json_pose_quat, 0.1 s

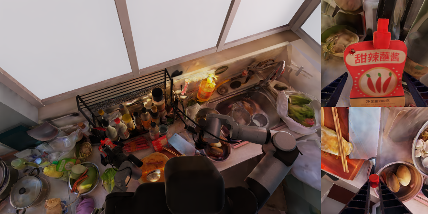R 311 -176 187, 5 7 -100, 79 -62 0, 16. L 345 398 83, 60 65 -46, 74 -67 2, 103. Camera 40 55 1202, 46 -1 -89, -5 -100 -2
{"right": {"position": [0.311, -0.176, 0.187], "rotation": [0.020, -0.898, -0.438, -0.040], "gripper": 0.016}, "left": {"position": [0.345, 0.398, 0.083], "rotation": [0.203, -0.780, -0.350, -0.477], "gripper": 0.103}}

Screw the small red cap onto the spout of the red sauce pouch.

{"right": {"gripper": 0.001}, "left": {"position": [0.346, 0.401, 0.080], "rotation": [0.208, -0.778, -0.352, -0.477]}}
